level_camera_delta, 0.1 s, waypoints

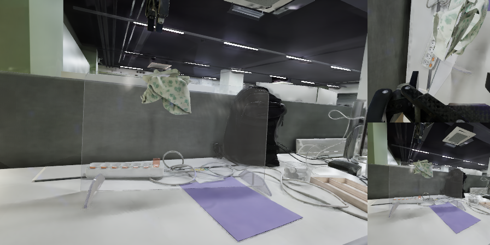R -113 -229 614, -11 94 32, 45 33 -83, 89. Camera 311, 1 9 100, 100 -7 0

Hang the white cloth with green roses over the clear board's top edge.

R503501492500502501500
